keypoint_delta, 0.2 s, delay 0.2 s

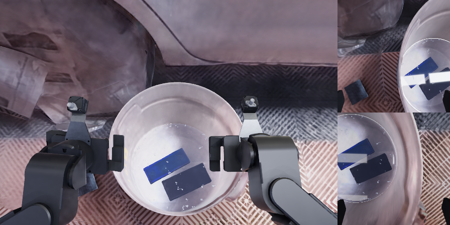R 148 577 172, -5 95 30, 100 4 3, 99. L -149 549 189, 13 81 58, 99 -8 -11, 99. Camera 896, 0 91 42, 100 0 0

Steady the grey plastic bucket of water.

R510516499513485529471489530 L508515503475502504522498499
